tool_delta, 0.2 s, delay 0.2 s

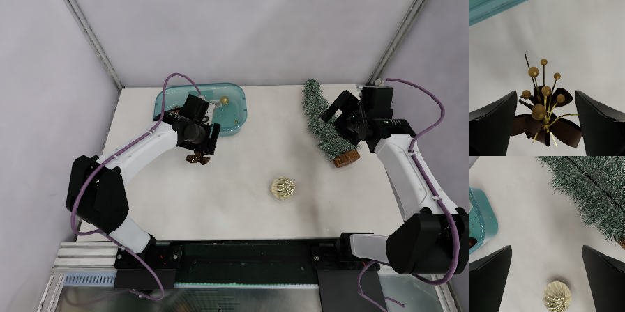R 293 638 488, -4 66 75, 79 48 -38, 84. L -128 728 464, 15 88 46, 96 -1 -28, 68. Camera 855, -2 86 51, 100 3 0

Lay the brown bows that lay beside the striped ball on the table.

R500500500 L422506500502498499494
